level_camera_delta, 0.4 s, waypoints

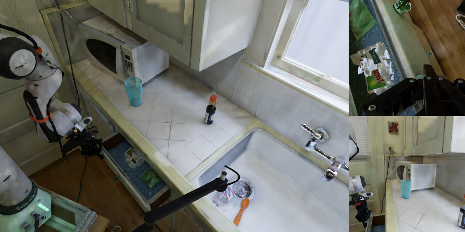R -355 938 630, 52 82 -23, -85 47 -24, 0. Camera 827, 1 72 70, 100 -1 0

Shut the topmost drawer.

R554510551536514475500
